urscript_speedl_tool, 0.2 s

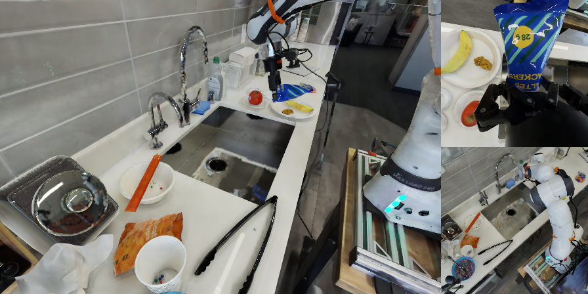R 272 375 883, 28 92 -27, -39 -15 -91, 83. Camera 677, 3 60 80, 100 -6 0

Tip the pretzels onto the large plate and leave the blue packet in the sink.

speedl(in_tool([0.000, 0.000, 0.000, 0.00, 0.00, 0.00]), a=5)
rq_move(14)
